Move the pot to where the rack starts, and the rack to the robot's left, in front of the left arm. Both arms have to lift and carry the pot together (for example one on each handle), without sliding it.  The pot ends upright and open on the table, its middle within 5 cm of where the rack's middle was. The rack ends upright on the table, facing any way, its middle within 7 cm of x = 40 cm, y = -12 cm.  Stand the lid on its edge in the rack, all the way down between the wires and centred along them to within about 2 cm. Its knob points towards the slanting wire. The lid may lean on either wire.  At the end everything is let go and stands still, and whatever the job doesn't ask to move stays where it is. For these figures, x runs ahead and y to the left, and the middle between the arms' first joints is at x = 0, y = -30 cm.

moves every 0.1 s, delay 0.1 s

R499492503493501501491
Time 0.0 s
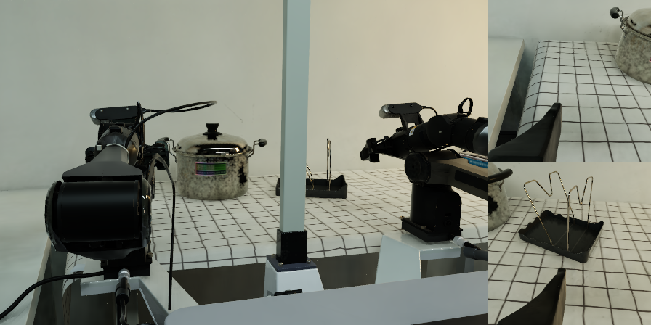C511 R588542512473536589595495531100 L448542473481533592597494522100

R499484505486503502491
R497477512482505503487
R495475518481506502491
R491478527481508501487
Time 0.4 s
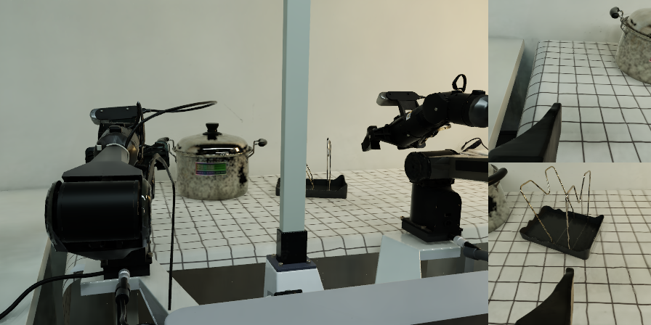C511 R587537514475548584596501528085 L448542473481533592597494522100

R488481532481509500490
R491488524488508500495
R490492526491509498489
R488495530490509496490
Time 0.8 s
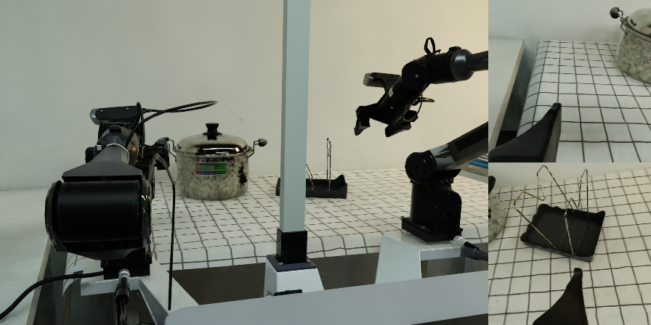C511 R583531522481563575598508519071 L448542473481533592597494522100

R485495532490509497495
R482497534492509497491
R481501534493508496491
R481503532494508496495
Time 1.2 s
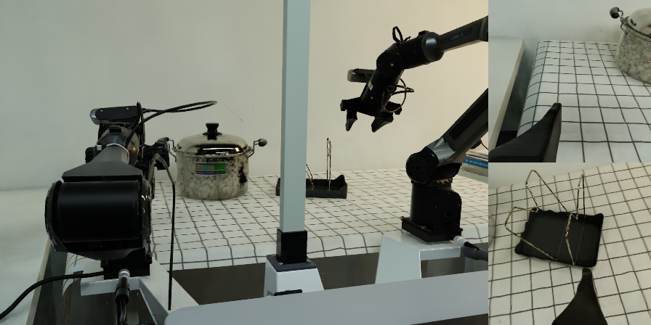C511 R578530533490572569599506508058 L448542473481533592597494522100

R487503522496505497500
R489505517497504497492
R490504515499504497492
R490504515499504497500
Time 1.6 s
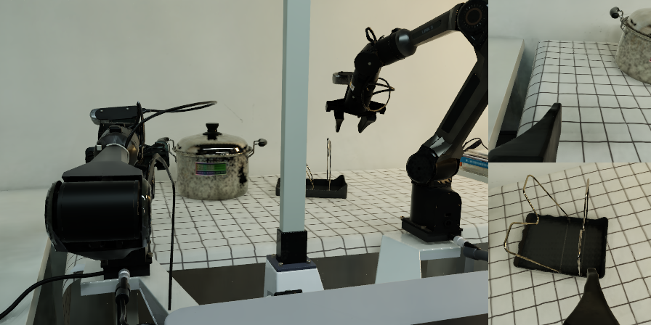C511 R573532540496576565600504502050 L448542473481533592597494522100

R491504514499503497500
R493503511499503497500
R494503509499502497500
R495503508499502498500
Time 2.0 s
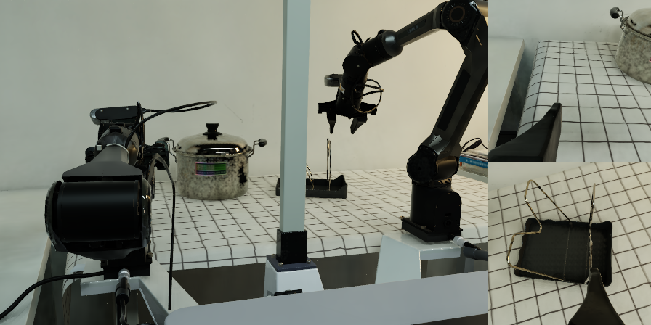C511 R570533544500577564600502498048 L448542473481533592597494522100

R495502508
R495502508500502498500
R496502507500502497500
R498501505
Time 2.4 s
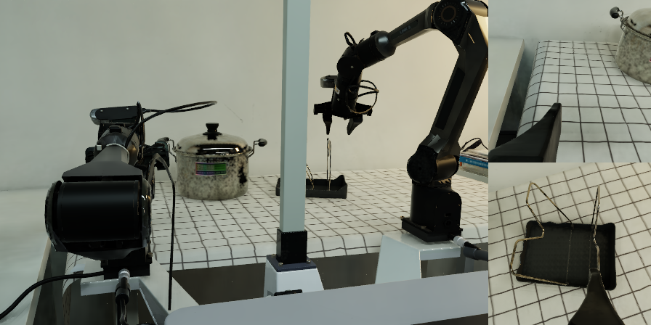C511 R568534546501577564600501496048 L448542473481533592597494522100

R500501503
R501500502
hold
hold
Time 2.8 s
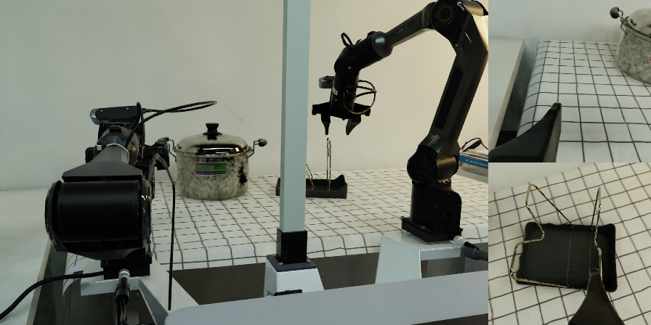C511 R568534547503577564600501495048 L448542473481533592597494522100

hold
hold
hold
hold
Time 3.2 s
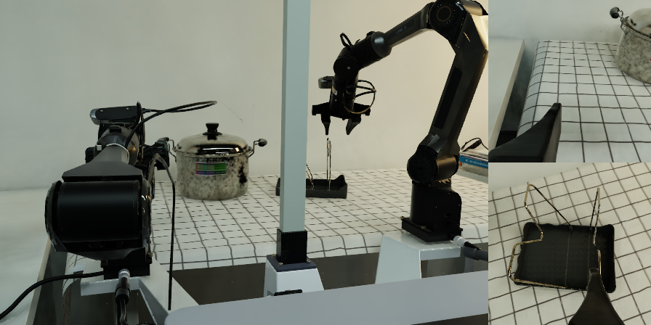C511 R568534547504577564600499495048 L448542473481533592597494522100

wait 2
R499513509
R498525517
R497523515
R499523515
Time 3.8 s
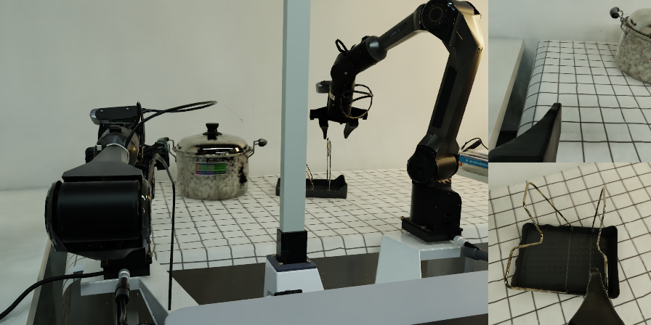C511 R567538550504577563600498495048 L448542473481533592597494522100

R501524516
R502525518500499501494
R502525517500499501494
R502516511
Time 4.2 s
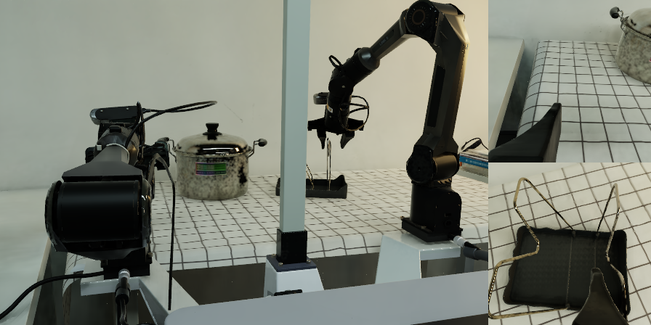C511 R567546556504577564600498496043 L448542473481533592597494522100

R501508505
R502504501
R502503500499500501460
R502503500499500501460
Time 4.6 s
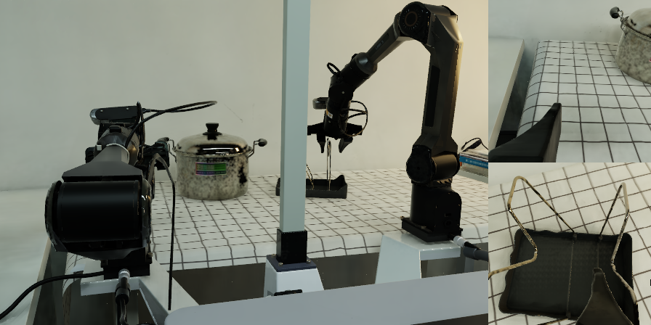C511 R567548558503577564600499496034 L448542473481533592597494522100

R502503499499500501473
R501502499499500501493
R501502498
R501502498
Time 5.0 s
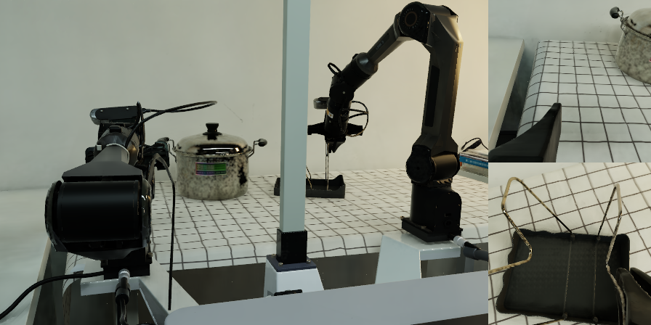C511 R567548558503577564600500496002 L448542473481533592597494522100

R501502498
R501498498
R501493498
R501480499
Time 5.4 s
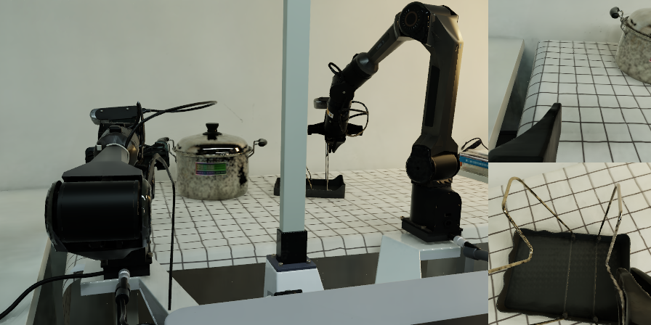C511 R567548558502577564600500496002 L448542473481533592597494522100

R501468500
R502471501
R500476503503501501498
R498482505504501502498
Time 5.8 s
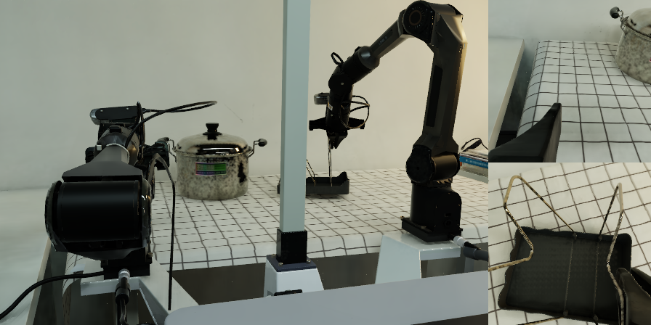C511 R568545556504580560600497497002 L448542473481533592597494522100

R497484506504501503498
R497484506504501503498
R497484506504501503498
R498486505504501502498
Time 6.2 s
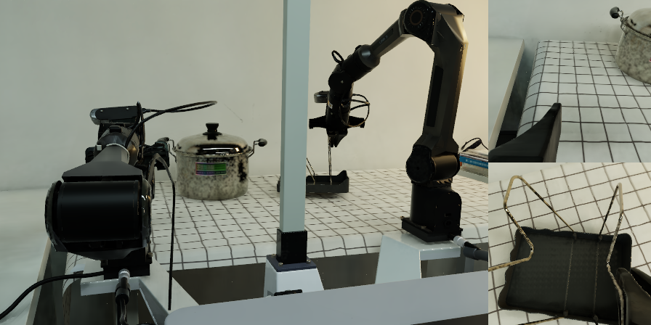C511 R567544557504579561600498497002 L448542473481533592597494522100

R499492503
R500497501
hold
hold
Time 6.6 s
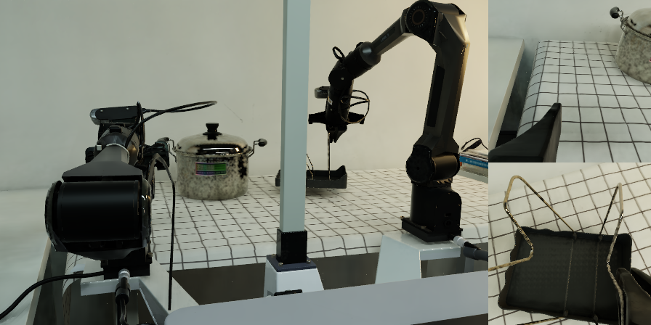C511 R567541558503578563600499496002 L448542473481533592597494522100

hold
hold
hold
hold
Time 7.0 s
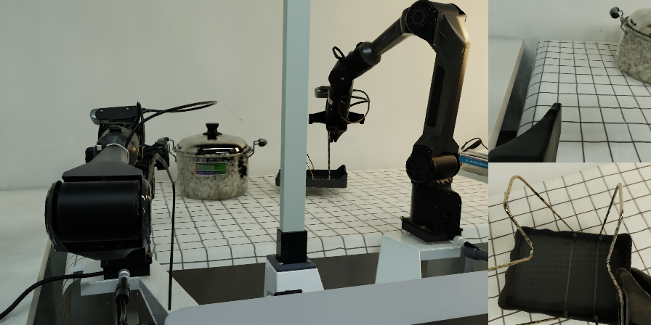C511 R567541558503578563600499496002 L448542473481533592597494522100

R498496485500499500498
R496492471501497500498
R495491460501496500498
R497495470
R496500469499496499498
